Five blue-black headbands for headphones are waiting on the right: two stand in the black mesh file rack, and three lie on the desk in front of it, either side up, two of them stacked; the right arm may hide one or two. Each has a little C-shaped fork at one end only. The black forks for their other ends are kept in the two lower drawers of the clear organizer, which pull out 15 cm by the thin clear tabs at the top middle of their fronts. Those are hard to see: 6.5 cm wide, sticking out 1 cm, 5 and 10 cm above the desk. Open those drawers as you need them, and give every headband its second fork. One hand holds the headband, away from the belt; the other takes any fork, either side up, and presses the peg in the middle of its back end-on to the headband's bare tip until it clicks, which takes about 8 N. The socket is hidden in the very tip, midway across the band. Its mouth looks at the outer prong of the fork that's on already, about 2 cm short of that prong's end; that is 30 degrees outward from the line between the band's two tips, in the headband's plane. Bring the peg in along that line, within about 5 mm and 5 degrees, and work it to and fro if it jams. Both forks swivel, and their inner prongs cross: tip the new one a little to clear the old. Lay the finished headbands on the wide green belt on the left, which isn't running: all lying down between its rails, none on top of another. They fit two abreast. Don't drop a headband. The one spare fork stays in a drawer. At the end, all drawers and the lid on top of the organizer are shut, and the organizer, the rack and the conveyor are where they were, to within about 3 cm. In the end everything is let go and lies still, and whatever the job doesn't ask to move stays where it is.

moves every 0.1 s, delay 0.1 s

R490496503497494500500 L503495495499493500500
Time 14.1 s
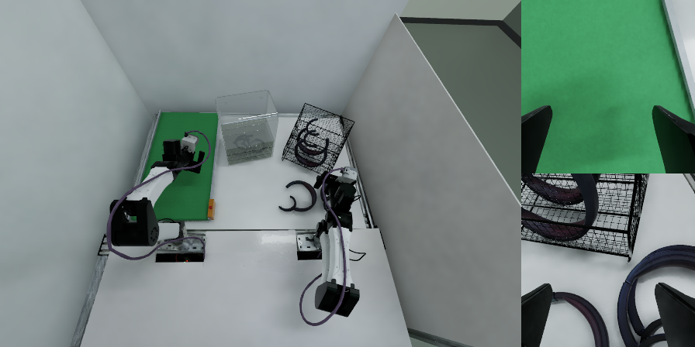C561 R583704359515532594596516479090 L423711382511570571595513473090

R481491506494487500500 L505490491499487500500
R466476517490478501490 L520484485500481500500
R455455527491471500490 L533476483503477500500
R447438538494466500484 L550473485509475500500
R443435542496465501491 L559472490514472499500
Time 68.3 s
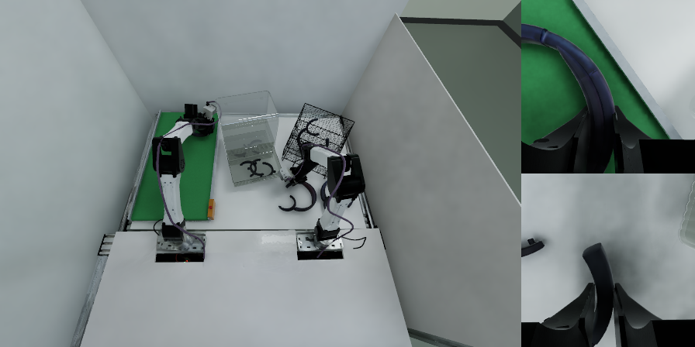C561 R546735364452585481460498591014 L437729447541566563582502443015

R500499501500500500487
R500499501500500500487
R501489498499500499490
R501480495498500499490
R501469495
R501459499
R500461504503500500490
R500469504503500500490
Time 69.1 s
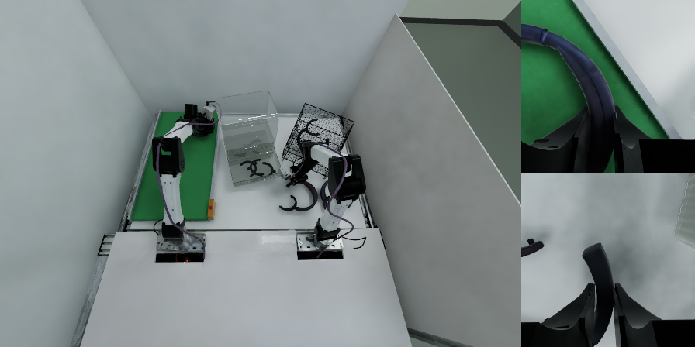C561 R545728364452585480459499591014 L437729447541566563582502443015

R501480500
R501487499
R501488501
R500488502
R500488503
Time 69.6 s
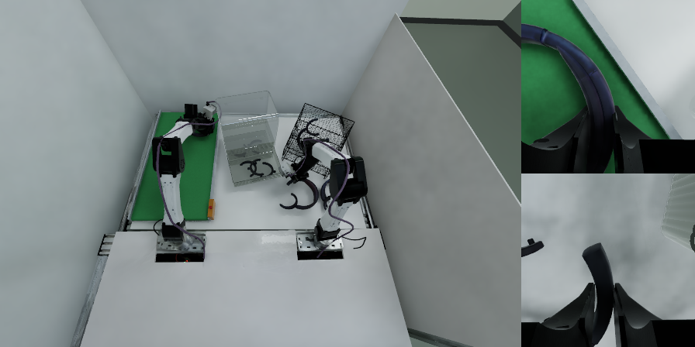C561 R545726364452585479459499591014 L437729447541566563582502443015

R500489503
R500490502
R501493501
R501496499
hold
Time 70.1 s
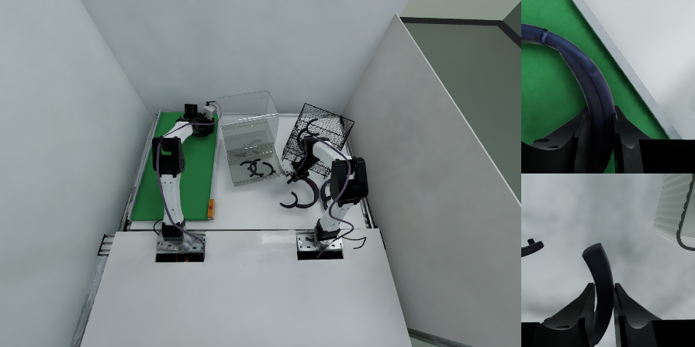C561 R545724365452585480459498591014 L437729447541566563582502443015

hold
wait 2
R503495499499507493490 L500500499499500500520
R505490496498513486490 L500501499499500500520
R501479491501521477490 L500501499499500500518
R497470488503526471490
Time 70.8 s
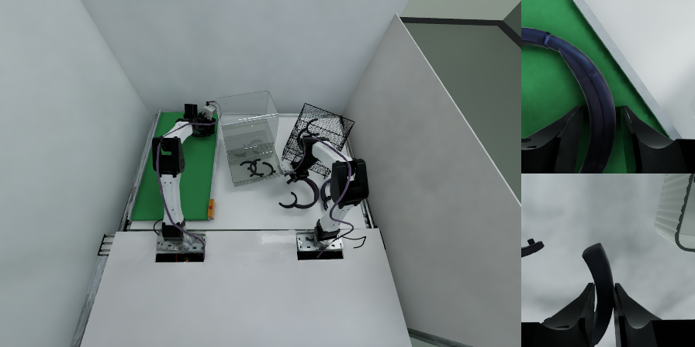C561 R545721363458589483466502594014 L437729447541566563582503443034

R492464484508530469490 L499490493497500499500
R491462483513533469490 L497478489495500499500
R491465481517536472490 L496465481492499498500
R490465481522538475490 L493451476491498498500
R489470483526538479490 L490436469490496497500
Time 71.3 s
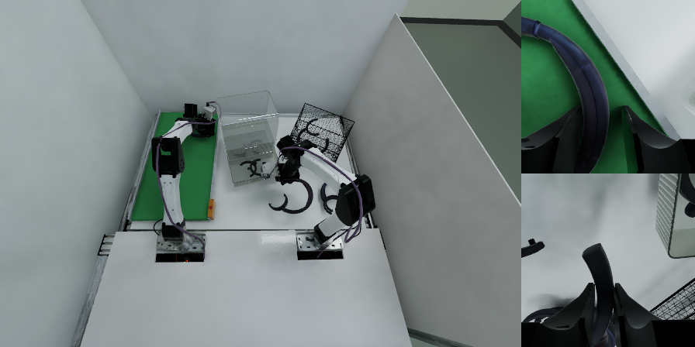C561 R535706353486599504491495599014 L437729441542572555582496443034

R487473485530538482490 L488422464490494497500
R486478486534538487490 L491410454490494496500
R484479488537537491490 L495406445490494496500
R483483490541535496490 L502410438491498498500
R482487492543533499490 L507416435492501499500
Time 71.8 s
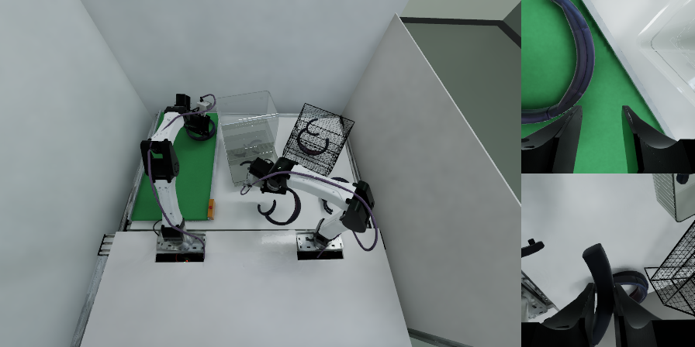C561 R525697340507593537519463591014 L435706423541580544584485448034

R482496494543529501490 L514423434494505500500
R481500495543525503490 L520429433495508502500
R483503499540520505490 L527434432498514503500
R484504501536515505490 L532437432501519505500
R487502505528510505490 L536442434506525506495
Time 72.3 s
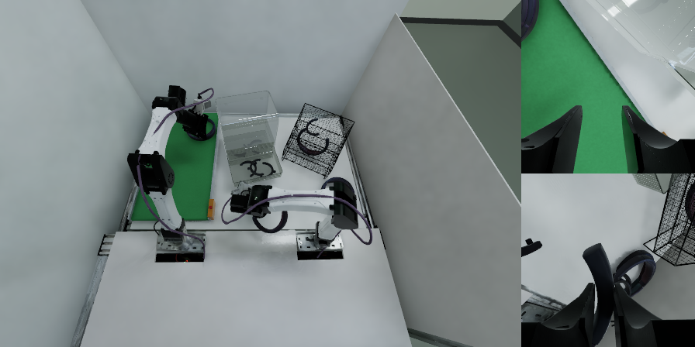C561 R518700332519573565537433564014 L442684398543584531579481442034

R490501507521505503490 L537446436509529507495
R493498510515503502490 L541455445513533508495
R495496511512501501490 L542464453515536509500
R496497512511500499490 L545479469516537509500
R496497511510499498490 L546491483517537510500
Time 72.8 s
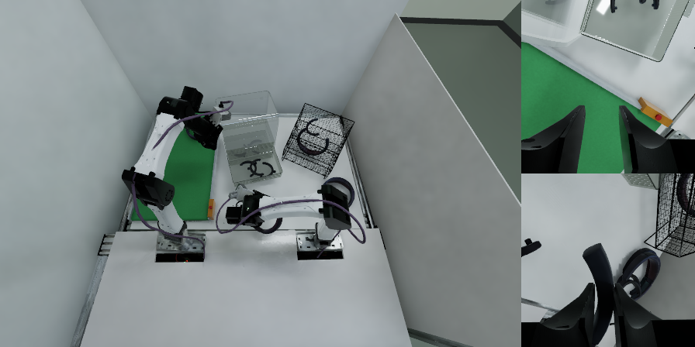C561 R516701331520567571543429555014 L461671376549585519548492413029

R496497511510499498490 L550501494518537509500
R496497511509499498490 L554507500518536509500
R497497510508499498490 L560521507516535509500
R497497508507499499490 L565533513515534510500
R498496506505499500490 L563544516512529510495
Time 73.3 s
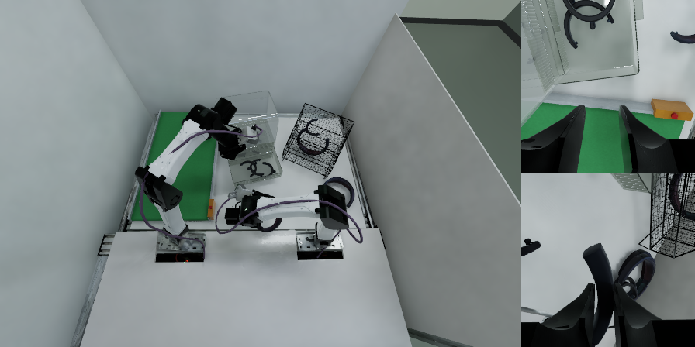C561 R516701333521563575541425551014 L483679369545589504503503400029

R498497504503499501490 L559549517510525509495
R499499502 L548547517508518508500
L539542517507514506500
L527526515506508504500
L518514513505505501500
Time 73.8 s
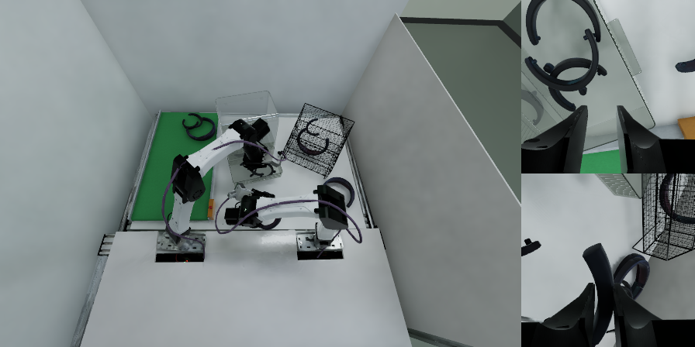C561 R516700334521560577541423549014 L500702368531595492477499403024

L512500512506502499500
L509493512507502498500
L508492512507501498500
R502500499 L508492511506501498500
R502500499 L509492511506501497500
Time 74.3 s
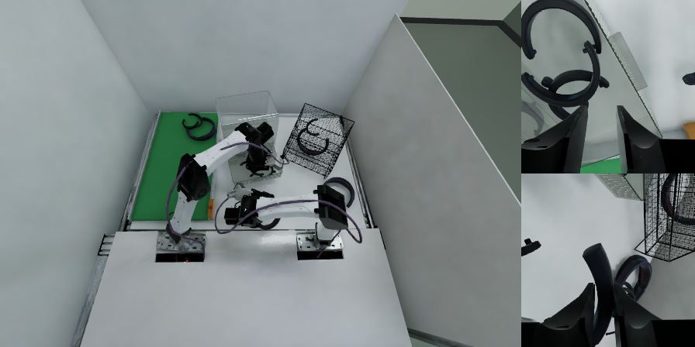C561 R515700334520560577542423549014 L500705369529595492476499403024

R502500499 L509492511506501497500
R502500499 L507494509505501498500
R502500499 L505497506503501499500
R502500499 L502500503
R502500499
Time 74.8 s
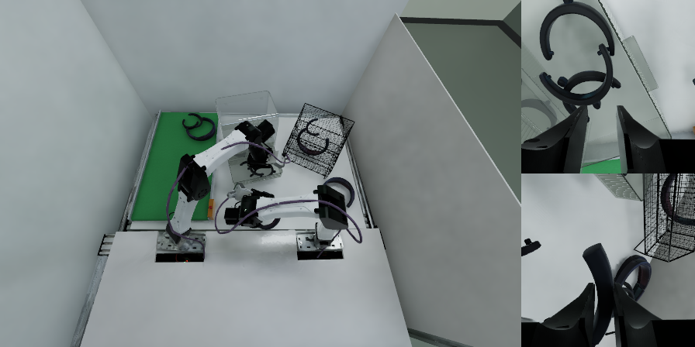C561 R515700334520560577542423549014 L503702371532595496475505403024

R502501499
R502501499
R502502499
hold
hold
